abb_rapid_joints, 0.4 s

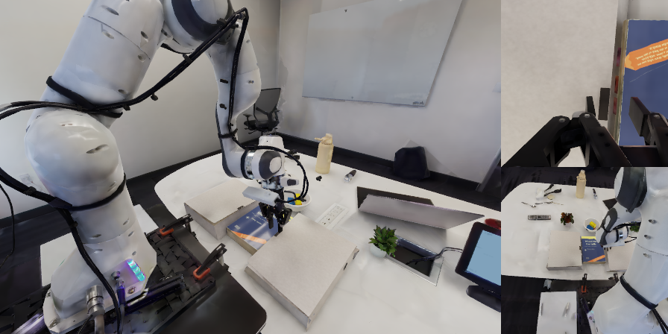R joints -1 37 -11 -133 -22 165 10, 454 -113 102, -11 -19 -97, -2 98 -19, 40. Camera -16 -464 644, 63 64 -44, 70 -71 -2
MoveAbsJ [-0.7,37.4,-10.7,-132.9,-21.8,164.9,10.2], vmax, fine, tool0;
g_MoveTo 40.1;

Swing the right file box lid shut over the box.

MoveAbsJ [-7.0,23.3,-2.4,-142.0,-16.6,163.6,5.1], vmax, fine, tool0;
g_MoveTo 59.1;
